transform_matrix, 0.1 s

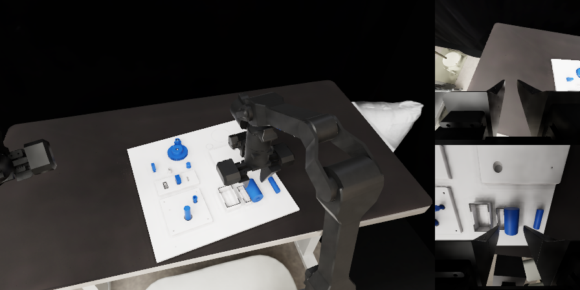R 327 -206 65, 0 0 -100, 14 -99 0, 43. L 370 318 201, 58 12 -81, 21 -98 1, 22. Camera -122 -4 708, 67 -16 -72, -23 -97 0
right matrix: 0.990 0.139 -0.004 0.327 0.139 -0.990 -0.004 -0.206 -0.004 0.003 -1.000 0.065; gripper: 0.043
left matrix: 0.789 0.215 0.576 0.370 0.178 -0.977 0.121 0.318 0.589 0.007 -0.808 0.201; gripper: 0.022

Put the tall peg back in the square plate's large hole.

right matrix: 0.979 0.190 0.072 0.331 0.189 -0.982 0.012 -0.188 0.073 0.002 -0.997 0.065
left matrix: 0.789 0.216 0.576 0.370 0.178 -0.976 0.122 0.318 0.589 0.006 -0.808 0.201
